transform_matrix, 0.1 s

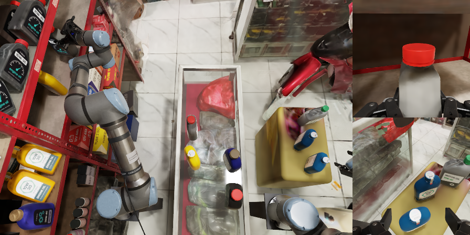R 256 -672 54, 49 41 -77, 64 -77 -1, 88. L 812 761 300, 25 94 -24, 97 -26 0, 59. Camera 20 2 1246, 34 11 -93, 5 -99 -10
right matrix: 0.595 0.635 0.492 0.256 0.484 -0.772 0.411 -0.672 0.641 -0.006 -0.767 0.054; gripper: 0.088
left matrix: 0.065 0.966 0.251 0.812 0.232 -0.259 0.938 0.761 0.971 -0.003 -0.241 0.300; gripper: 0.059

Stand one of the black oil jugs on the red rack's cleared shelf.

right matrix: 0.595 0.635 0.492 0.256 0.485 -0.772 0.411 -0.672 0.641 -0.006 -0.767 0.053; gripper: 0.087
left matrix: 0.066 0.966 0.250 0.812 0.233 -0.259 0.937 0.761 0.970 -0.003 -0.242 0.294; gripper: 0.019
